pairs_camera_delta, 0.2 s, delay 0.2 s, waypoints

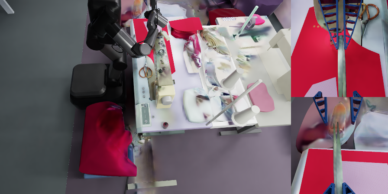R 39 -688 1342, -18 -57 80, 98 -17 10, 7. L 26 -780 1361, 16 98 11, -98 17 -10, 28. Camera 1175, 1 -44 -90

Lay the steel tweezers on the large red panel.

R: position x=+0 y=+0 z=-1 rotation rx=+0.0 ry=-0.1 rz=+0.0 grip=-7 | L: position x=+1 y=+30 z=+8 rotation rx=-0.1 ry=-0.3 rz=+0.1 grip=-1
